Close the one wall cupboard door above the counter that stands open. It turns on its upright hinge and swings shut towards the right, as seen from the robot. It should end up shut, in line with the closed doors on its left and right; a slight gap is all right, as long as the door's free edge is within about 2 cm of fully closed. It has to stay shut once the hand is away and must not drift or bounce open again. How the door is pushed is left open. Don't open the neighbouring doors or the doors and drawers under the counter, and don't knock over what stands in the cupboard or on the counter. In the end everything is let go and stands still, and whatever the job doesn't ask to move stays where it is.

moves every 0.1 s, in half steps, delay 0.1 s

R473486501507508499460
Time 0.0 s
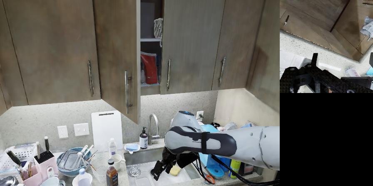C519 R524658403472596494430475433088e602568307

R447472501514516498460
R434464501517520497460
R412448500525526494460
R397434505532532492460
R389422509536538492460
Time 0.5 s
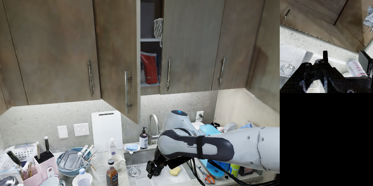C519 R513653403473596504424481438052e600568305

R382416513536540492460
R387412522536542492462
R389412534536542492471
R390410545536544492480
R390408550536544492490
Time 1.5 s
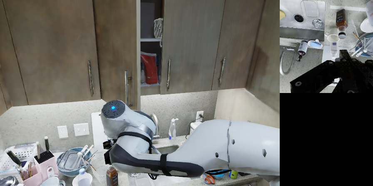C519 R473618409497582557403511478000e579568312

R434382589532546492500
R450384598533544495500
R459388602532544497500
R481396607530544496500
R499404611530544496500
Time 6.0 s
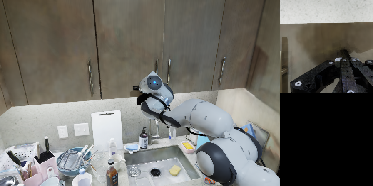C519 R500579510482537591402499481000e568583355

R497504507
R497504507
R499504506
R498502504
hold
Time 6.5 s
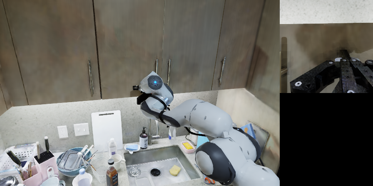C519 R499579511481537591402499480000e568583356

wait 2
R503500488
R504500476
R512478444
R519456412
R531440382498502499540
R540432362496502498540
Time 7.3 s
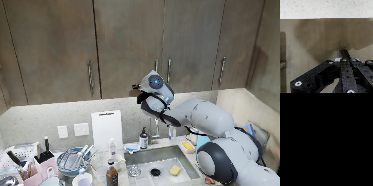C519 R499575508479535591402499478001e569581353

R543444364495504498540
R545462375491504496540
R540494406489506495540
R533516436489506495540
R526528457491506496540
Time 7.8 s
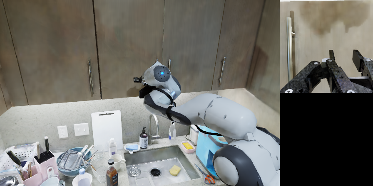C519 R502560492478533592403499477042e574573339

R522532470491504496540
R520528474492504499532
R520520474492504499523
R520516476495504498515
R517512481495504498506
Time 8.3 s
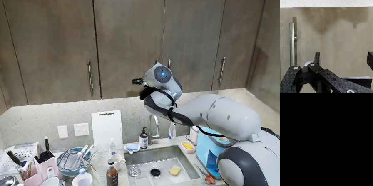C519 R503562489479535591403499478085e575572336

R512512488
R504510495
R499506502
R495502506
R495498506
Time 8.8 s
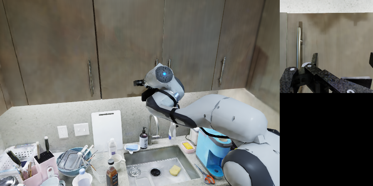C519 R505564487481538591402500479088e576571333

R495496506
R495496506
R495496506
R495496506
R497496507
R497496507
R497496507
R497496507
R498498505
R498498504
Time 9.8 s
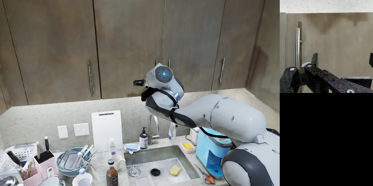C519 R505564487481538591402500479088e576571333

hold
hold
hold
hold
hold
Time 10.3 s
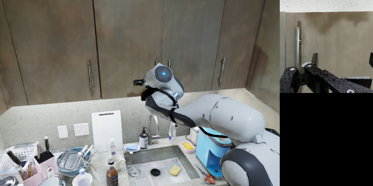C519 R505564488480537591402499479088e576571334

hold
hold
hold
hold
hold
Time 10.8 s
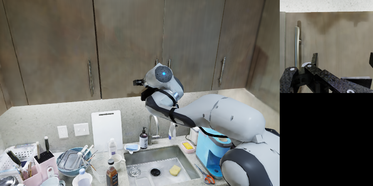C519 R505564488480537591402499479088e576571334

done
